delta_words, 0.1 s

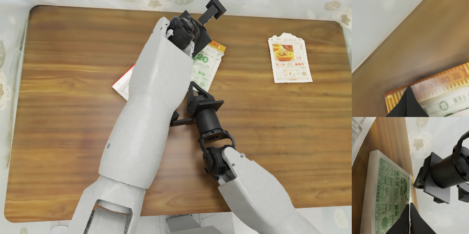R 113 568 222, -26 24 94, 14 -95 28, 1. L 136 600 398, 40 74 53, 68 15 -72, 0. Camera 634, 12 97 23, 99 -12 0

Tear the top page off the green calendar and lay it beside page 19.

R left 1 up 3 near 9 tipright 1 close 1 L left 2 down 11 near 6 tipnear 1
